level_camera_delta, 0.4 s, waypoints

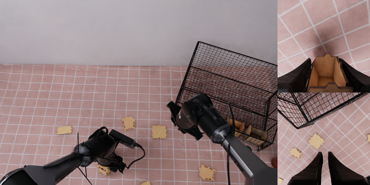R 142 785 294, -7 99 13, 64 15 -75, 12. L -109 905 194, -6 100 -6, 89 3 -46, 51. Camera 939, 0 88 47, 100 -1 0

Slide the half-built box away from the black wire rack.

R500500500500500500499 L377504499504448496489
